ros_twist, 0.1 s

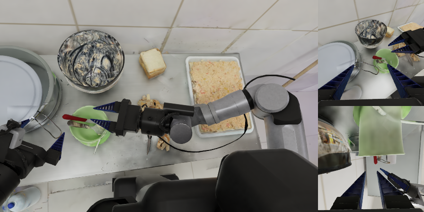R 287 279 190, 19 93 -31, -98 20 0, 36. L 238 411 236, 74 -32 -59, -39 -92 1, 103. Camera 152 213 860, 23 -21 -95, -5 -98 21

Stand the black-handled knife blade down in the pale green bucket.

right_twist: {linear: {x: 0.006, y: -0.136, z: -0.003}, angular: {x: -0.70, y: -0.01, z: 0.86}}
right_gripper: {position: 0.036}
left_twist: {linear: {x: 0.000, y: 0.000, z: 0.000}, angular: {x: 0.00, y: 0.00, z: 0.00}}
left_gripper: {position: 0.103}
